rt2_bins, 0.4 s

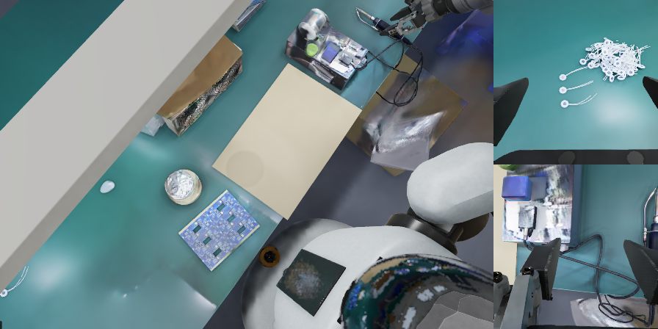R 252 -620 152, 49 15 -86, 4 -99 -15, 57. L 541 461 226, 76 -29 -58, -36 -93 -2, 98. Camera 192 42 1032, 14 -18 -97, -80 -61 0

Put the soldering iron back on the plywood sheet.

0 134 73 74 105 203 129 111 128 128 128 128 128 128 0
